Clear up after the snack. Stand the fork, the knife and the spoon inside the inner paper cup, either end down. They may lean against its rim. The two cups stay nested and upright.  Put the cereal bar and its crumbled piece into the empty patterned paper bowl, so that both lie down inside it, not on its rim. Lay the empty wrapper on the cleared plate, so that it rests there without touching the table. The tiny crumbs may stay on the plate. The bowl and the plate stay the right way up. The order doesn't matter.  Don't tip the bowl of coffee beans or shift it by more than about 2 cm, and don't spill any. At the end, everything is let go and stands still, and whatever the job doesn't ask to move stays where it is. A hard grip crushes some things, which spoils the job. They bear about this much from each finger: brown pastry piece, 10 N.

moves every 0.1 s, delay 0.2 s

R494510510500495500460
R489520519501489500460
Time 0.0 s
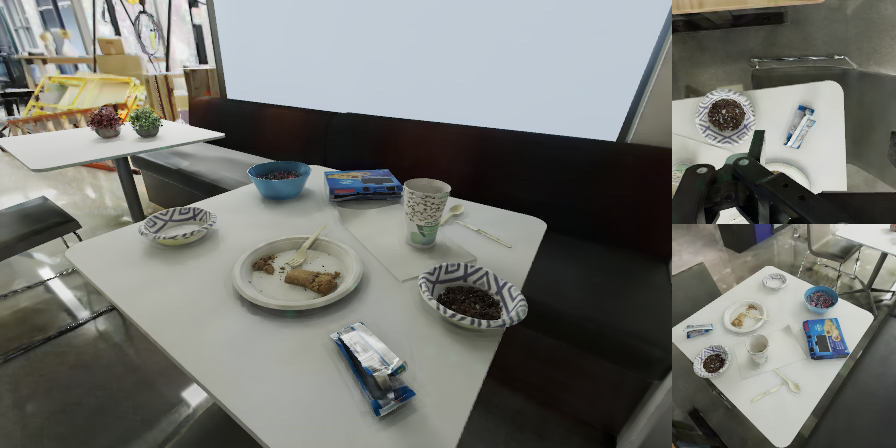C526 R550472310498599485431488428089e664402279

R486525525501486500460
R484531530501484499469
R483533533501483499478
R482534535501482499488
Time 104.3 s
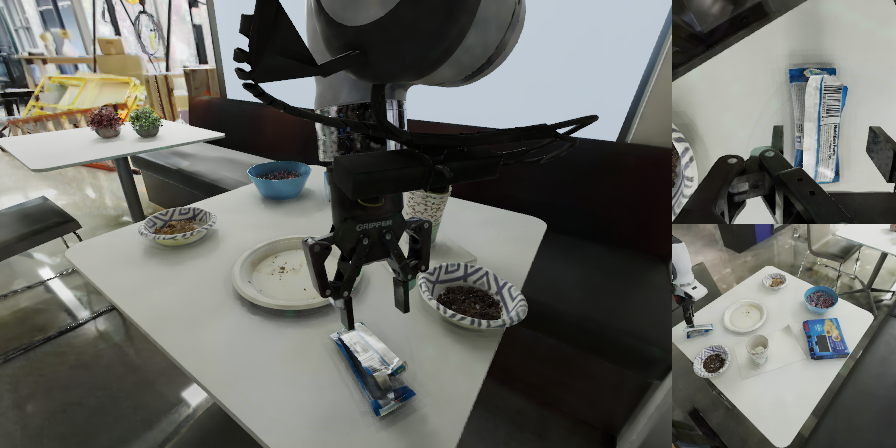C526 R512564321511597477407501462064e573408311

hold
R499503501
R498503501
R498503501
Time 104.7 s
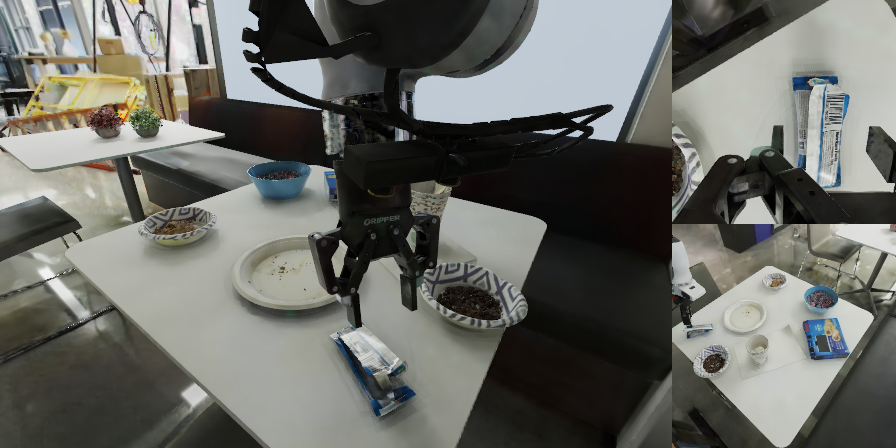C526 R514562320511596476408501462064e575407311

R498503501
R498503501
R498503501
R498503501
R497503501
R497502501
R496501501
R497501501
R498501501
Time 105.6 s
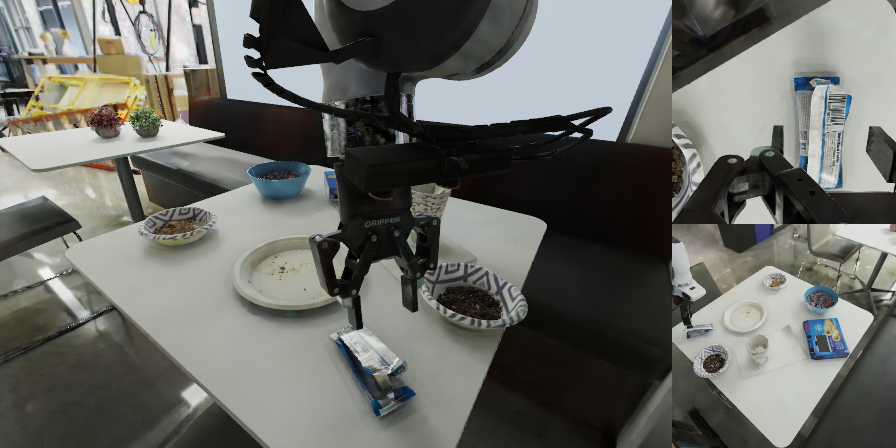C526 R514563320511596476408501462064e575407311

R499500500
hold
hold
hold
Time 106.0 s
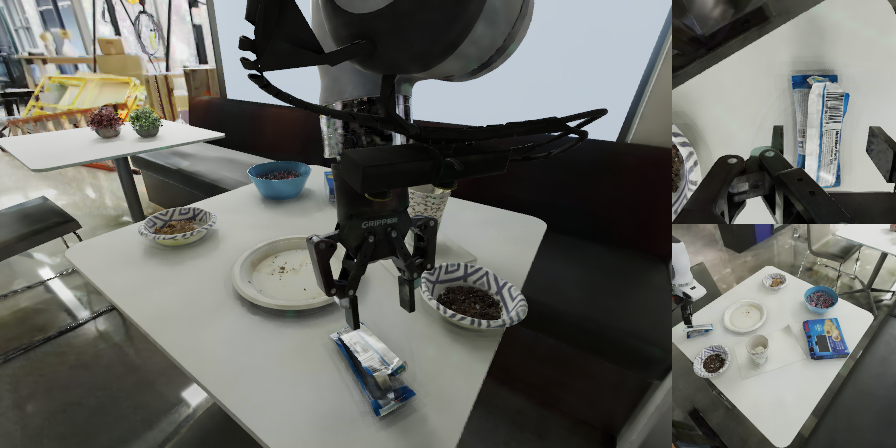C526 R513563320511596476408501462064e574408311

R497511497
R494521494
R495531492
R496538491
R499536493
R499532495
R499522497
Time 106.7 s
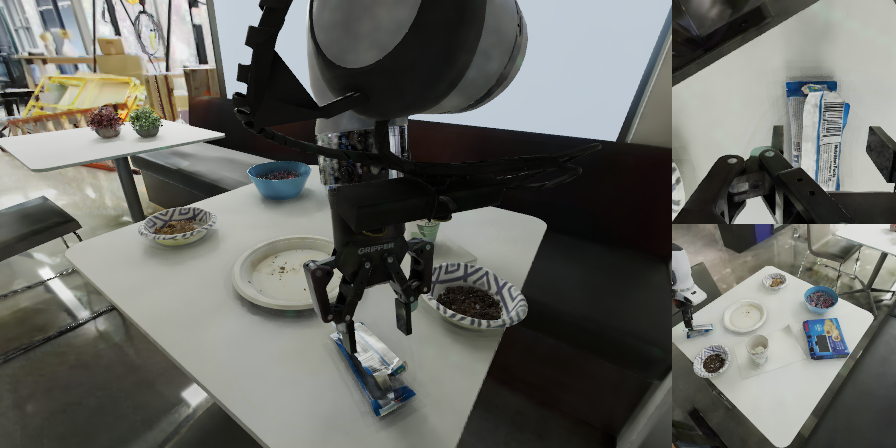C526 R513570317511596476408501462064e569412311

R498514499
R497507501499500501460
R497502502499500502460
R498500502500500502460
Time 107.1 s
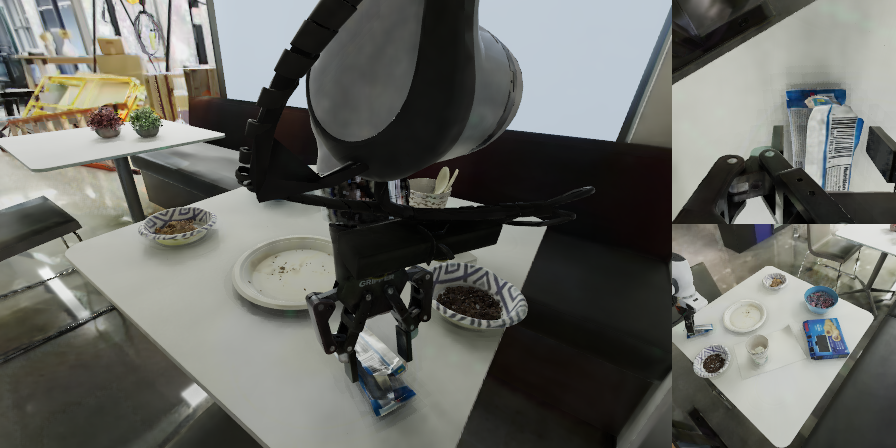C526 R513578316512596476408502461063e565417311

R499500502500500501460
R499500501500500501460
R500500500500500501465
R500500500500500501467
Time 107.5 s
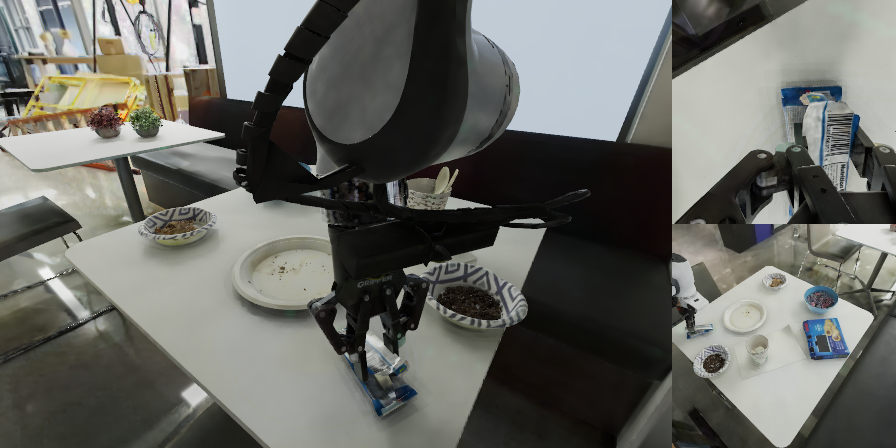C526 R513578316511596476408501461035e564417312

R500500501500500500467
R501500501500500500467
hold
hold
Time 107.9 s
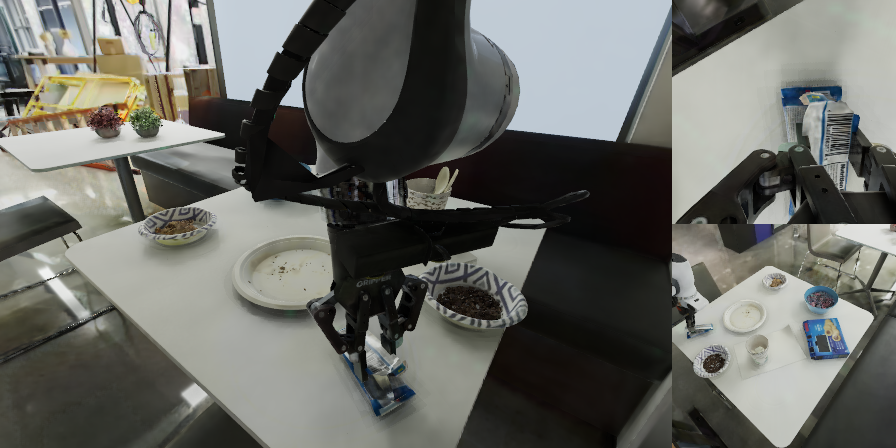C526 R512578316511596476408500461033e565417312

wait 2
R501485500
R501470501
R494460514
R490454527
R487463538
R484475544
R482487545500501497490
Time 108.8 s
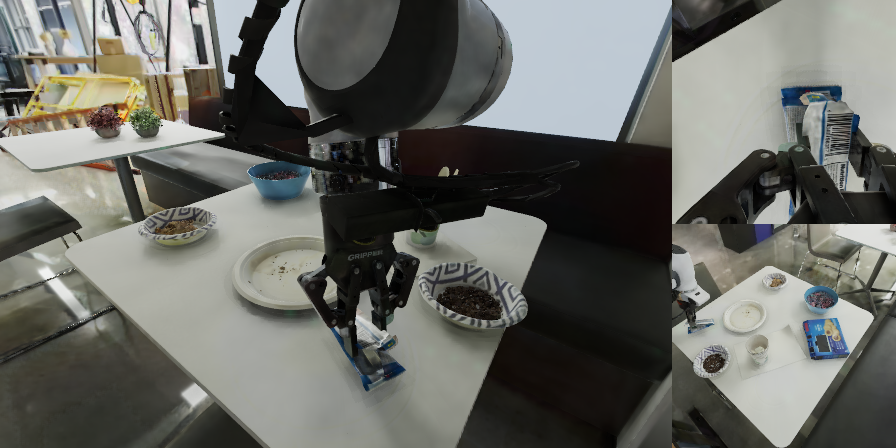C526 R509570320509597476408498461033e568414313

R488494532500500497490
R486499532500499497490
R484501534500498496490
R480502541500498496490
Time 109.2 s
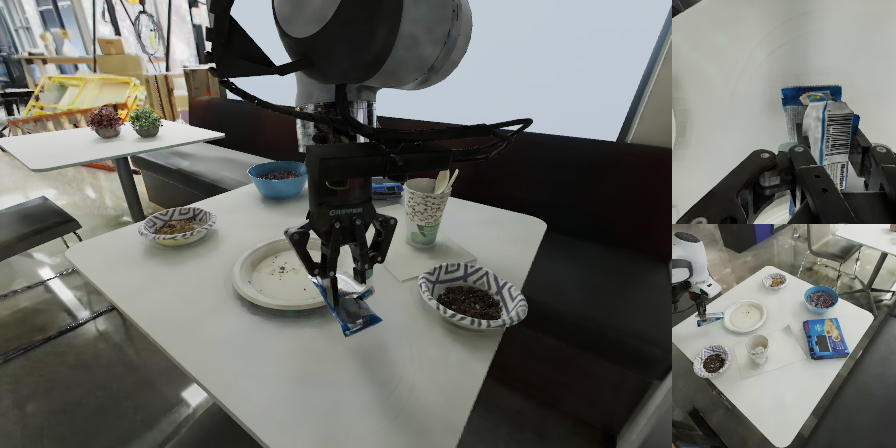C526 R504565332507597475407498463033e569413316

R484501533500498497490
R483502536501499497490
R483502537501498497490
R481501539501498497490
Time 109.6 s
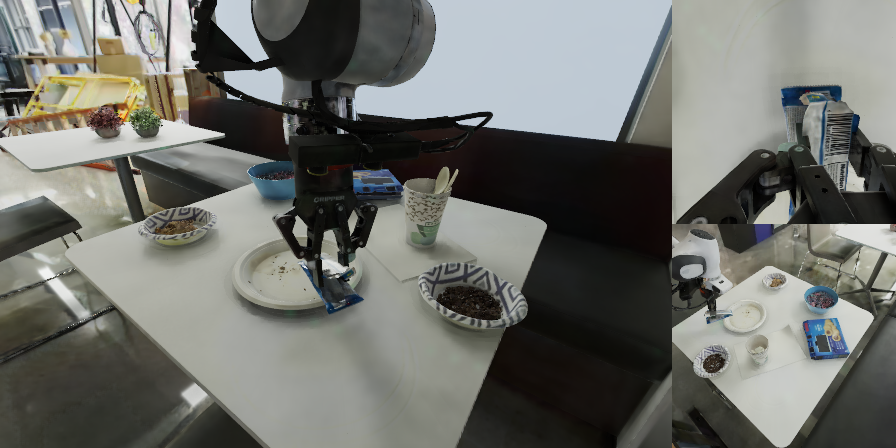C526 R499565342508597475407498463033e566417320

R484500533500498497490
R486501531500498496490
R488501527500498496490
R489501524501498496490
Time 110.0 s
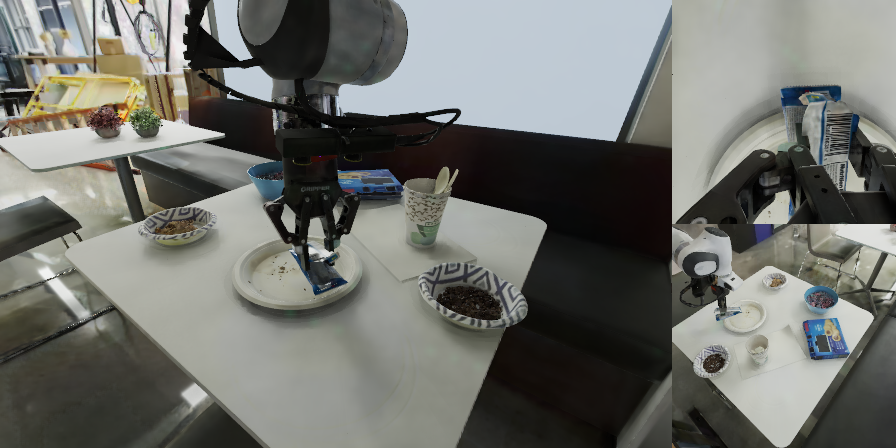C526 R494566351507597475407497463033e564421323

R491500522501498497490
R493500519501498497490
R495499516501498496490
R496499514501498496490
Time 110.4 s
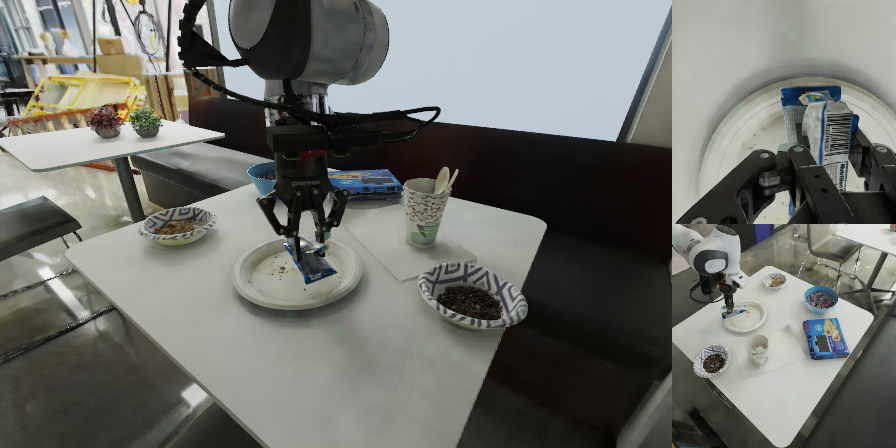C526 R490566357507597475407497463033e562425326

R496499513501498496490
R497499513501498496490
R497499513501499496490
R499499511501499497490
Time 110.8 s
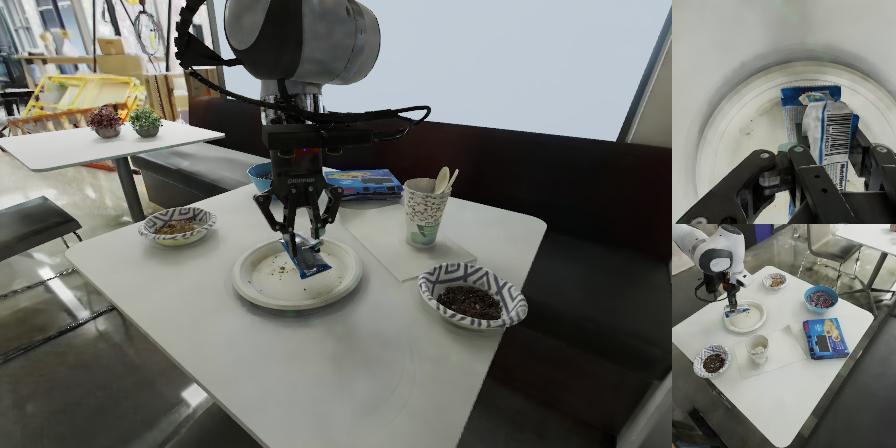C526 R488566360508596475407497462033e561427327

R500498509501499497490
R502498506501498496490
R502498504501498496490
R502498504501498496490
